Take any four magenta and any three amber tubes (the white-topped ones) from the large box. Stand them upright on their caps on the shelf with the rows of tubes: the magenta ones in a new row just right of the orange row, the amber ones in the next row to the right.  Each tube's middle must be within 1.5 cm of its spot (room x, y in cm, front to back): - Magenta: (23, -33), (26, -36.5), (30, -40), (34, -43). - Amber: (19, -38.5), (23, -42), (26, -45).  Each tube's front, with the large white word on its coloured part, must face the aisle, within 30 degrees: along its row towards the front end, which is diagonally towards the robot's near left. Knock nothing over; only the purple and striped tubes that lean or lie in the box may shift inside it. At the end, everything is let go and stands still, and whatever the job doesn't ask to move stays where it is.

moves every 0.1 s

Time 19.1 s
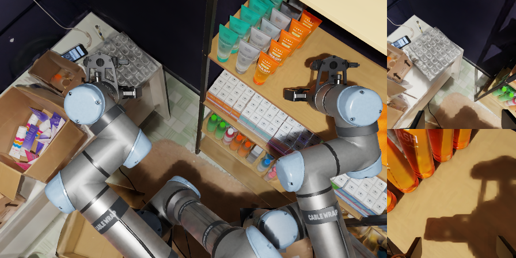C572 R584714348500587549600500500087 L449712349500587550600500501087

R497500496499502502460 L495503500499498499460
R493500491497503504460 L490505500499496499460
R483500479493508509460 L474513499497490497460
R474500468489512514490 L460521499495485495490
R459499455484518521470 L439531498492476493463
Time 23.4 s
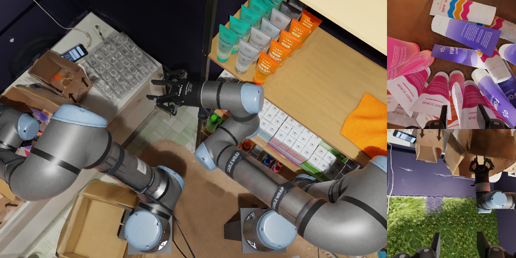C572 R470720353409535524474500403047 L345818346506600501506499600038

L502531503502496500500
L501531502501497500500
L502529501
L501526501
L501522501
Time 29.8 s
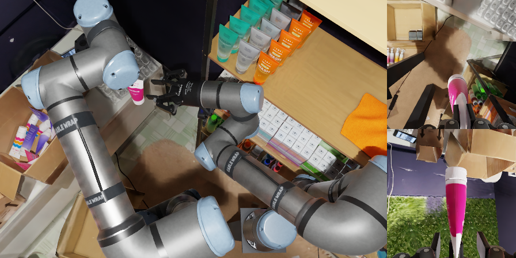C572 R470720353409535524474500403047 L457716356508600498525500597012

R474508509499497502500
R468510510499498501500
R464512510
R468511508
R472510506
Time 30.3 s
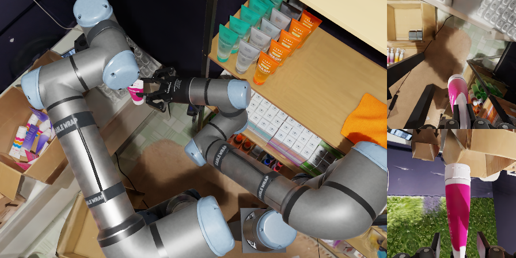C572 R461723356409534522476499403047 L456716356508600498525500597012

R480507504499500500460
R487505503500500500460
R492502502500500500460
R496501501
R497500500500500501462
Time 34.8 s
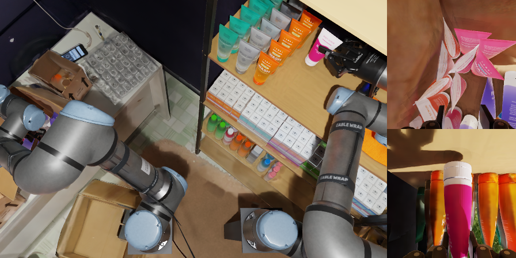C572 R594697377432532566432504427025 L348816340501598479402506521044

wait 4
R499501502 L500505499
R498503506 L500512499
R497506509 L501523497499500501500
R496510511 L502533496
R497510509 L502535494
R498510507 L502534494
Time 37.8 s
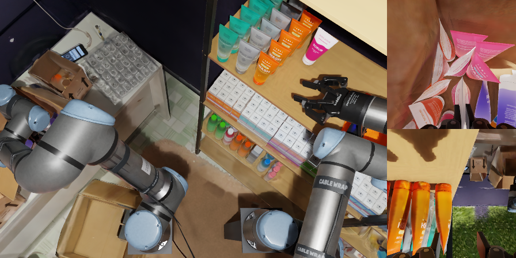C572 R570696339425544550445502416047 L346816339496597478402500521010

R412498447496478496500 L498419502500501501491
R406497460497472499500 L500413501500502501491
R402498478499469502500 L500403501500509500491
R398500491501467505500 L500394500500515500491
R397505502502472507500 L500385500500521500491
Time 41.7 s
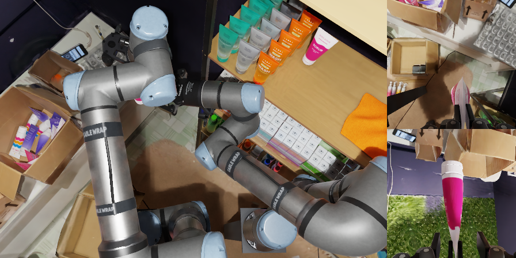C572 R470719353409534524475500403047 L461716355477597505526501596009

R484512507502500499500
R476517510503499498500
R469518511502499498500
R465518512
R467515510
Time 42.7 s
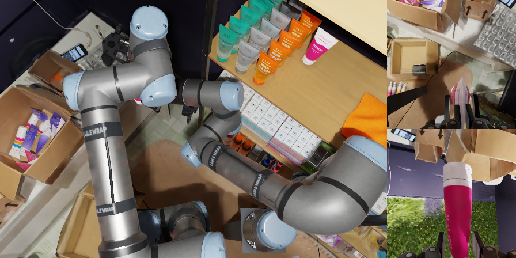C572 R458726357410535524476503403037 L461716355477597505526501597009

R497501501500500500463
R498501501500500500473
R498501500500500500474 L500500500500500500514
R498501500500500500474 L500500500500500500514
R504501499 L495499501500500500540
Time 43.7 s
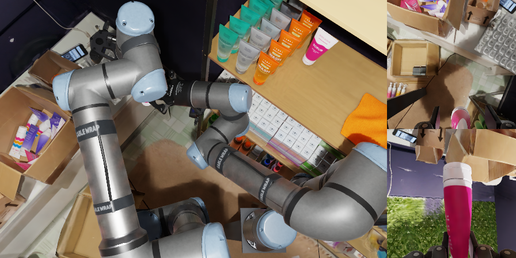C572 R465725354409535523476503403026 L452715357478597504523501597059

R581458464499493501490 L411528503498469494512
R587449458498491501490 L403540499498461492505
R591445456498491501490 L399548496497455491500
R594443454498491501490 L397554494497452490500
R598446457499493501490 L397556494497450490500
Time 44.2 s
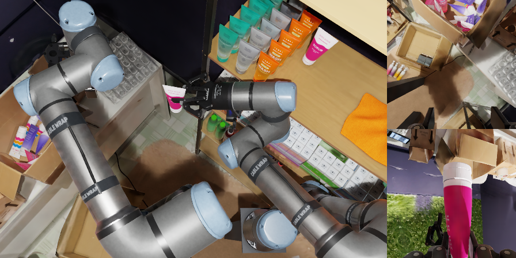C572 R491711343408535515485501401026 L424726357486599494483503599068

R601448460499496501490 L396557493497449490500
R606455466500500501490 L396557493497449490500
R609461471500504501490 L396556494497449491500
R613470481500512501490 L395556494497449491500
R615477490500519502490 L395557494497449490500
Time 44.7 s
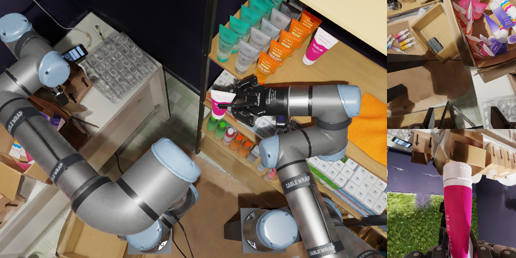C572 R523698334408535516483500401026 L393743355501599488436510576068

R613485506500528501490 L396558494497449490500
R611493519501535501490 L397559494497450490500
R600497532501534500490 L405566494497453491500
R590500542502531499490 L412572494497456492500
R579502548502525499490 L428582495497463493500
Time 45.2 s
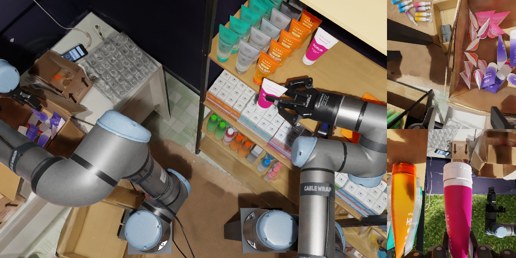C572 R555696341417535544453501411026 L364761354517598489409520536068

R570502553502521498490 L441589496498469494500
R564502555502517498490 L459595496499478496500
R561502557502515497490 L474599496499485497500
R557502555502514497490 L488601496499491498500
R554502553502513497490 L497601497500495499500
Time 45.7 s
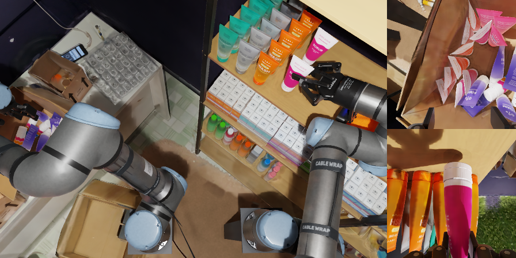C572 R574697357427535559438504422026 L352789353523597492404524514068

R544501543502511498490 L502593497
R535501534502508499490 L504585497
R523500523501505499490 L504568498
R514500514501503500490 L504552498
R508500507 L503534499
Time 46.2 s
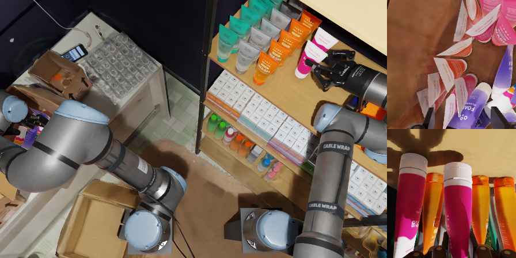C572 R583697367433536565432506427026 L352812353523597493404524513068

R504500503 L502521499
R502500501 L501512499
L501507500
L501504500
L500503500
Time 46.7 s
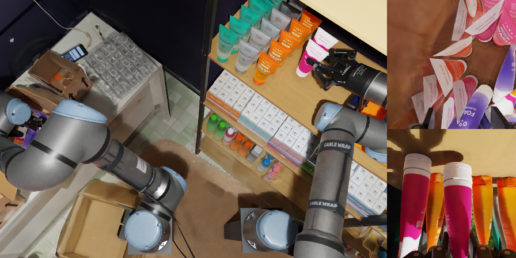C572 R584697367433535566432506427026 L353816352523597493404524512068

hold
hold
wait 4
R499502503 L502505500499501503500
R499504507 L504511501498502506500
R498507510500499499490 L507522501498504509500
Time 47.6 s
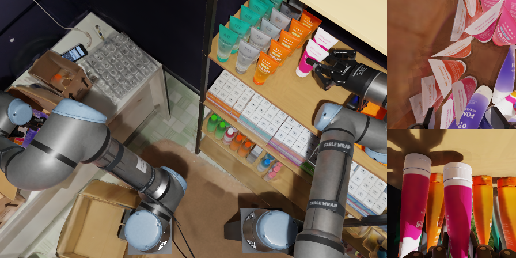C572 R584697368433535566432506427026 L353818352521597492403522513068

R498510512 L510530501498504511500
R498511510 L509532500498504509500
R499510508 L508532499499503506500
R499508505500500499514 L507529498499502504500
R500506503500500499511 L506526498
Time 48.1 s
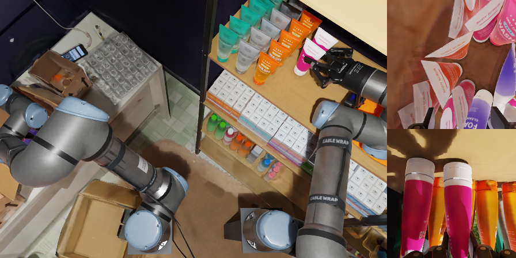C572 R584700370433536565432506427026 L355826352513599490402515516068

R500504502500500499511 L504518498500500502460
R500502501500500500511 L503512499500500502460
R503500498500500500511 L501507500500500504460
R505499495 L500504501500500506490
R512497488 L499502502500500508460
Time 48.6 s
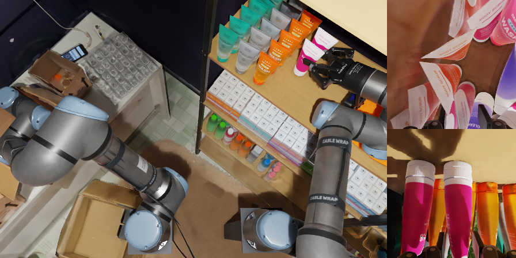C572 R584701370433536565432506427037 L355830352510599490402511516034

R519495481 L498501502500500509460
R525492474 L498499502500500509473
R529490470 L499499502500500507473
R515490462499498499511 L500499501500500505484
R499490456498496498511 L500499501500500503490
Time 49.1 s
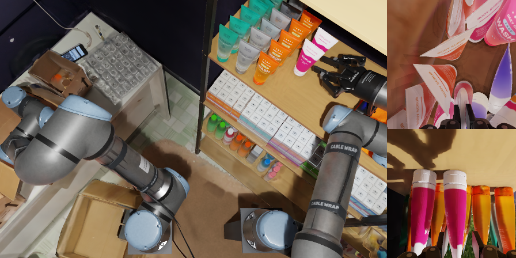C572 R590699362433537564433506426037 L355830353502599490401504516010

R475491449496493497511 L498494497500500502490
R456492443495491496511 L496489494500500501490
R442493438494489496500 L493480488
R434496435493488496500 L490473482
R429496434492487496500 L488465477
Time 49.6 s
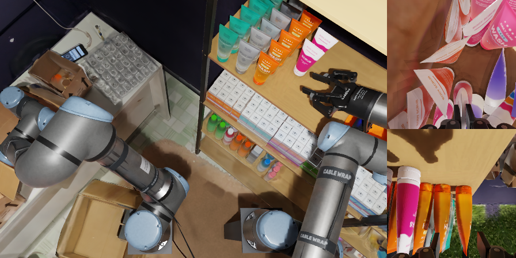C572 R578697346429542556440504420048 L353826350501600490401503516010

R427497434492486495500 L487460475
R421496442493482496500 L489449479
R416496451495478497500 L491439483
R411496467497472500500 L494429490
R407496481499468503500 L496422495
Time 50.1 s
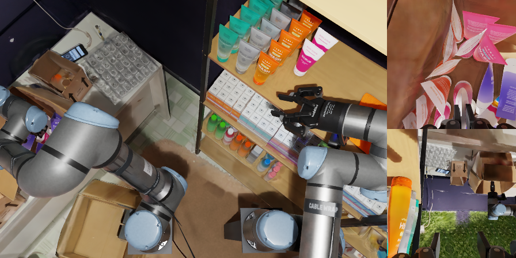C572 R553696330421548538457501410048 L350811345501599490401503516010

R404500494501469505500 L498413497500504500490
R403503503502472507500 L499405499500508500490
R402509510502478508500 L499395499500516500490
R403513514501484509500 L499386500500522500490
R404518518501489509500 L502380500500527500490
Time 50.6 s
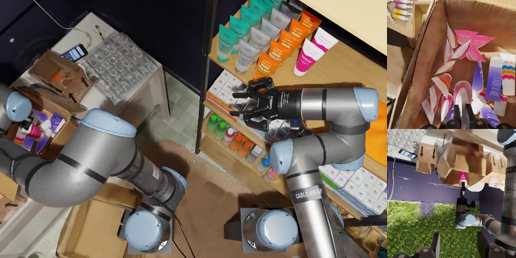C572 R525697332410541516483500401048 L349782345500599490404503526010

R406523521501493509500 L505376500500531500490
R408528525501498507500 L525382502500535500490
R410532528501501506500 L543389504500539499490
R413535531500504504500 L569408507500540499490
R415538534500507503500 L589426509500541499490
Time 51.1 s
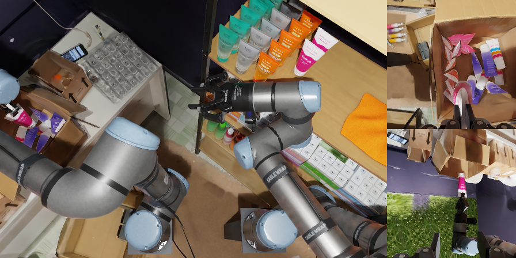C572 R497706340407535514485500401048 L358749346497600491419503559010

R421538534500508502500 L604443511500541499490
R426537533500509501500 L613454511500541499490
R436533529500508501500 L618462511500541499490
R445529525500507500500 L620465511500540499490
R458522519500505500500 L621466511501540499490
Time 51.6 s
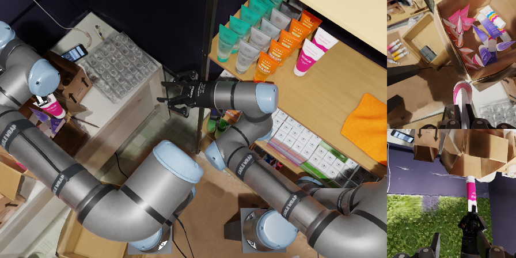C572 R477716350409534521477500403048 L391734349494600493451503587010

R469515514500504500500 L621467511501540499490
R480509509 L621467511501540499490
R488505506 L621468511500540499490
R493502503 L620468511500540499490
R496500502 L619468511500539499490
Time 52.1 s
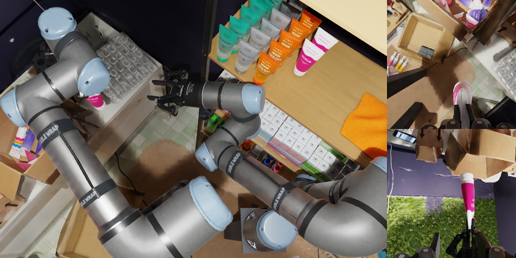C572 R471720352409535524475500403048 L423725353493600496486503599010

R498499501 L607470510500536500490
R499499501 L596473508500532500490
L575479506500525500490
L556484504500519500490
L536489502500512500490
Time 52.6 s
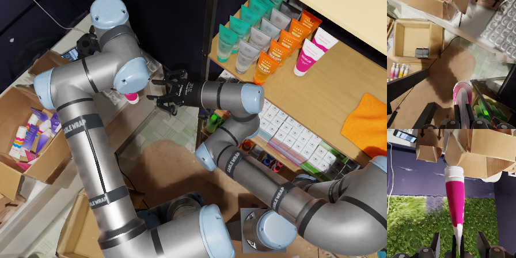C572 R470720353409534524474500403048 L453717356492600499521503598010

L521493501500507500490
L512496500500504500490
L506498500
L503498500
hold
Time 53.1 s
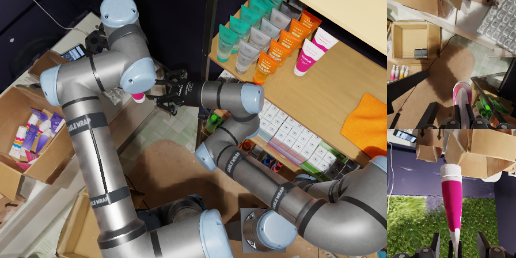C572 R470719353409534524474500403048 L457716356492600499526503597010

hold
hold
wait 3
R496502502501499500500
R493504504502499500500
R483508508504498500500
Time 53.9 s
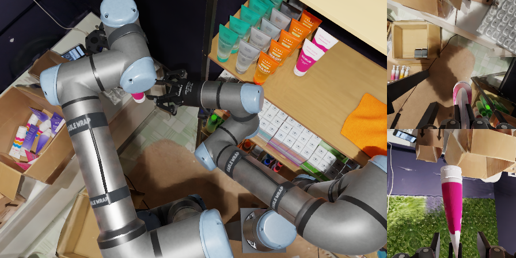C572 R470720353409534524475501403048 L457716356492600499526503597010

R474512511506497500500
R467514512506498500500
R463515512504498500500
R466513510503499500500
R471510508
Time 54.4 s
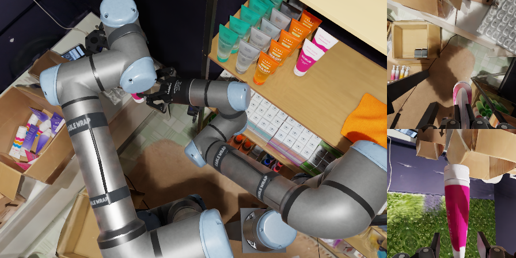C572 R462724356409533524477505403048 L457716356492600499526503597010

R479507505501500500460
R485504503500500501460
R491502502500500501460
R494501501
R497500501500500500462
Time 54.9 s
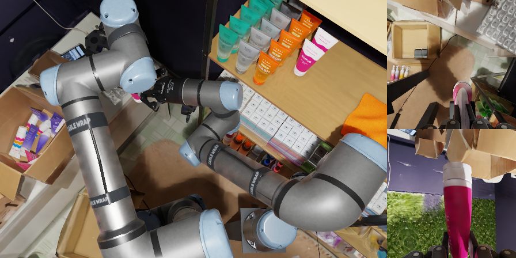C572 R457725357409533524477505403026 L457716356492600499526503597010

R498500500500500500474
R498500500500500500474 L500501499500500499514
R499500500500500500474 L500501499500500499513
R505500498 L494499501500500499540
R511500497 L489497502500500500540
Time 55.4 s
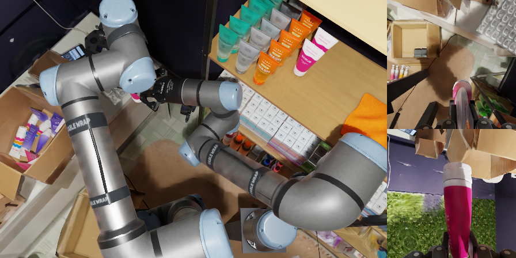C572 R457725357409533524477505403026 L457716356492600499526503597020

R528497491 L471495506500499500540
R545494486500499500490 L455492510500498499537
R563480476499497500490 L433505507501490495525
R577467468498495500490 L417519503502483491512
R587455460497493500490 L405535497503474487505
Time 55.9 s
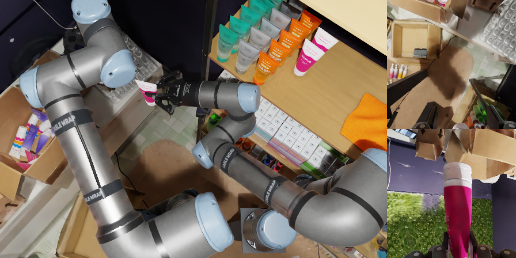C572 R471721353408533522479505402025 L442717358496600499519501598060

R593446455497491500490 L398547493504469485500
R598443453496491500490 L394554490505465483500
R601442452496492500490 L392558488505463482500
R605446456497495500490 L391560488505462481500
R609449460498498500490 L391561487505461481500
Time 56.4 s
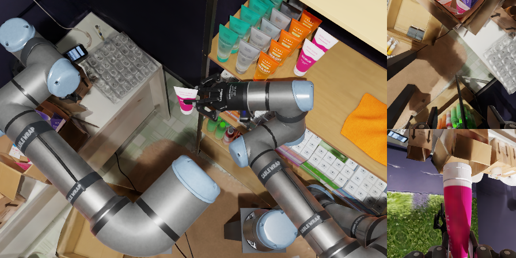C572 R500706340407535513487501401025 L411732356513599505483497599061

R614457468499504500490 L391561487505461481500
R618464474499508501490 L391561487505461481500
R620474488500519501490 L391561487505461481500
R621482500500528501490 L391562487505461481500
R615490518501535501490 L395566488505463482500
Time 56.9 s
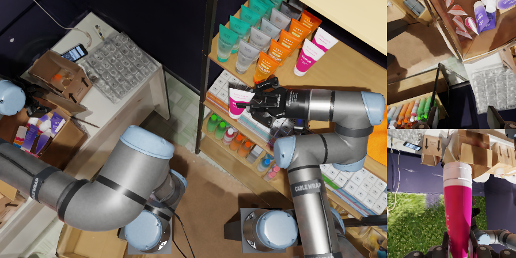C572 R536696335409535524474500403025 L379751353528594518445500584061

R608496532501538501490 L400571490505465483500
R594500543501535500490 L416581492504470486500
R583503551501531500490 L429590495504474488500
R571505555501527500490 L451597499503481491500
R563504556501523500490 L469603501502486493500
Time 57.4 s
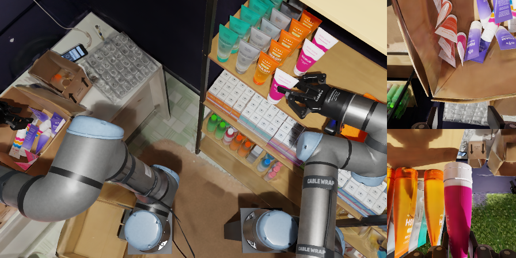C572 R563696347423534554443501418025 L355775351533589532423506564061

R550502547502518499490 L485605504501492496500
R539501538501514499490 L496606506500495497500
R526501525501509500490 L502599506
R516500515501505500490 L505592506
R508500508 L506573506
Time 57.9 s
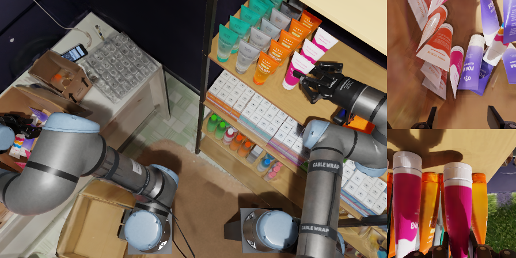C572 R574697358431534564432502426025 L352803353534588534420508559061

R504499504 L505556505
R502499502 L504537503
L503522502
L502512501
L501506501
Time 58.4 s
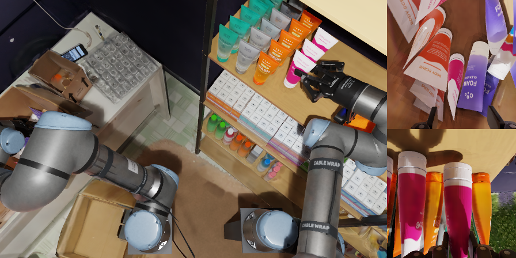C572 R575697359432534565432502427025 L353817354534588534420509559061

L501503500
hold
hold
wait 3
R499503502 L501502502500500502500
R498505505 L503506505499501503500
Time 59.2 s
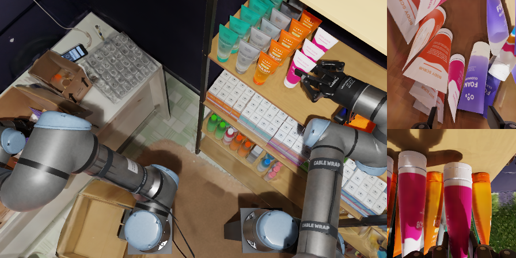C572 R575697359432533565432502427025 L354818354534588534420509559061

R497509508500500499490 L507514509497501505500
R497513510 L510521513496502506500
R498513508 L511524514496501506500
R498512506 L511526513496501505500
R499509504500500499514 L510525511497501503500
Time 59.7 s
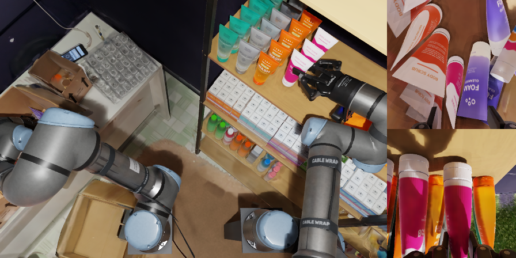C572 R574699361432534565432503427025 L356823357530591530420506560061

R499507502500500500511 L508523509
R500505501500500500511 L507520507
R500504501500500500511 L506518506
R502502498499500500511 L505513504500500500460
R505501496 L504509501500500500460
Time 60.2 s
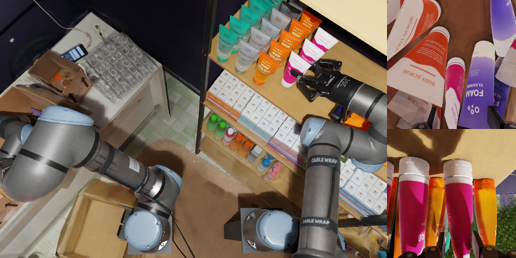C572 R574700361432534565432503427036 L359829360529591529420506560061

R511499489 L505505499500500499460
R517496483 L506503497
R523493477 L506501496499500499460
R527491472 L506500496499500499466
R518491466500499499511 L504499497499500499479
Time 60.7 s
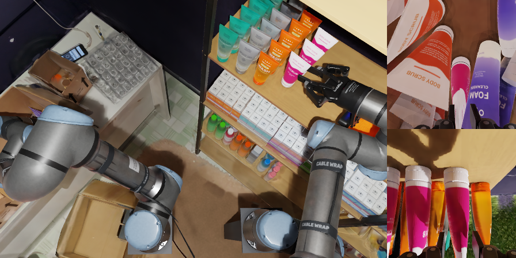C572 R578700357432535564432502427036 L360830359530591529420507560021

R509491461499497498511 L502499497500500500479
R487492455497493496511 L500493497500500500490
R468493450495490494511 L498487496500500500490
R451493445493487493505 L496476493500500500490
R440494442492485492500 L495467490
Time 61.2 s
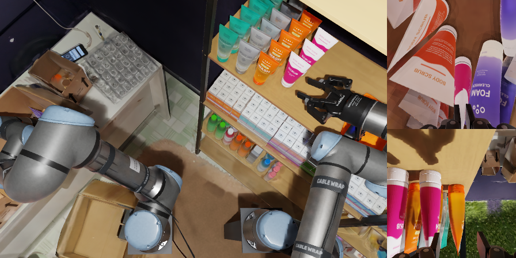C572 R574697343429540558438502422048 L361828358531591528421508560010

R431494444493481492500 L494455489
R426495448493478493500 L494447489
R420495461496473496500 L495436491
R415495473498469498500 L497428493
R412497486500468502500 L498421496
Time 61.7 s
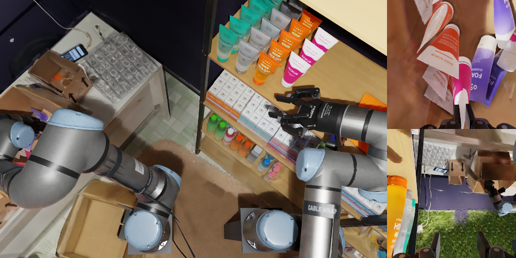C572 R552696329420547537458500409048 L360812355531591528421508560010

R410499496501469504500 L499416497
R409503505501474506500 L499406498500505501490
R409508510501479508500 L499397498500509501490
R409514515501485508500 L500388499500514501490
R410518517501489509500 L500381499500518501490
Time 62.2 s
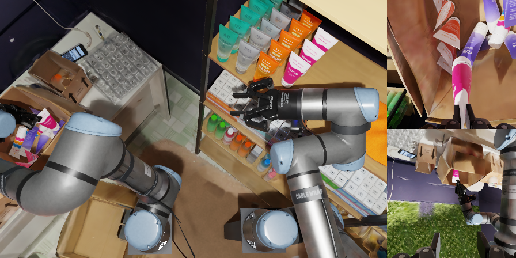C572 R525697331410541515483500401048 L359784355532591526424508565010

R412522520501494508500 L508378499500521501490
R413526522501497507500 L515377499500524501490
R416530526501501506500 L539388500500527501490
R418533529500503504500 L559400500500530501490
R420536531500506503500 L582419501500531501490
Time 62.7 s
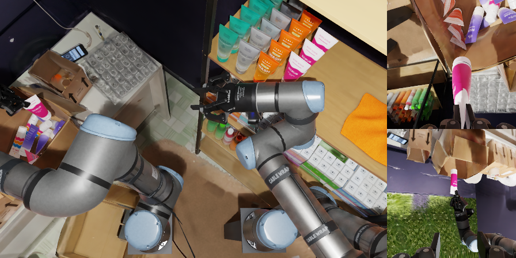C572 R499704339407535513486500401048 L367750355537591517443508582010

R422538533500507502500 L598435501500532501490
R428537531500508501500 L608447501500532500490
R433535530500508501500 L614454501500531500490
R444531526500507500500 L617459501500531500490
R452526522500506500500 L618461501500531500490
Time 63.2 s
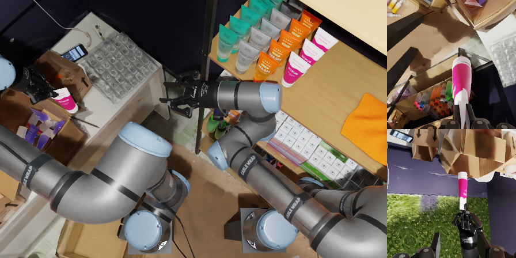C572 R480714348408534520479500402048 L395735356540591506470508595010

R464520517500505500500 L619462501500531501490
R473514513500504500500 L619462501500531501490
R482509508 L617463500500531501490
R489505505 L615463500500531501490
R494502503 L603466500500528501490
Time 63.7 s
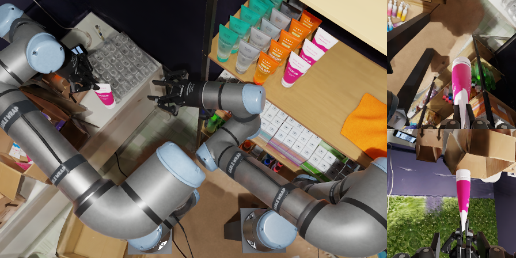C572 R471719352409535524475500403048 L434723356539591491505508600010

R497501502 L592469500500525501490
L572476500500519500490
L554481499500514500490
L535487499500509500490
L520492499500505500490
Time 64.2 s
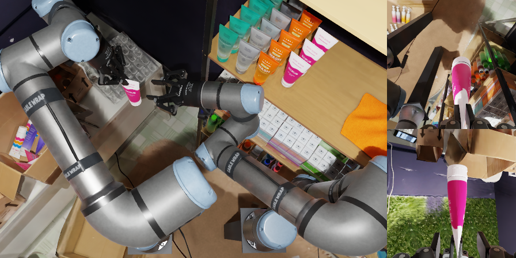C572 R470720353409535524474500403048 L454717356537591483524508597010

L511495500
L505497500
L502497500
L501498500
hold
